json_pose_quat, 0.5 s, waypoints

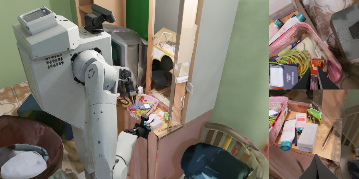R 326 -171 79, 90 25 -37, 27 -96 0, 0. L 372 55 111, -3 -45 -89, -93 35 -14, 10. Camera -426 -1042 1155, 49 67 -56, 81 -59 0
{"right": {"position": [0.326, -0.171, 0.079], "rotation": [0.075, -0.820, -0.111, -0.557], "gripper": 0.000}, "left": {"position": [0.372, 0.055, 0.111], "rotation": [0.139, 0.541, -0.809, 0.182], "gripper": 0.010}}

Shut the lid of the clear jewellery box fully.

{"right": {"position": [0.326, -0.170, 0.082], "rotation": [0.076, -0.818, -0.111, -0.559]}}
